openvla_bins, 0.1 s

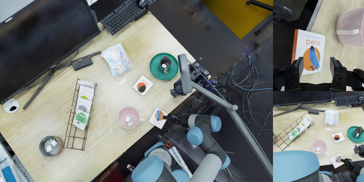R 181 162 1291, -71 1 71, -65 -41 -64, 44. Camera 1372, 1 -22 -98

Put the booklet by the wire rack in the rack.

134 136 133 138 115 140 132
